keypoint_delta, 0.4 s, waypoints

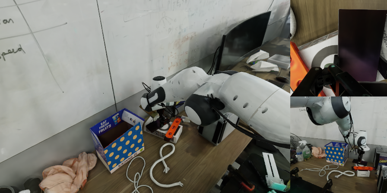R 53 825 827, 0 100 1, -61 -1 80, 65. Camera 888, -2 59 81, 100 4 0

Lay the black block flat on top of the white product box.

R493496502479498529528501464
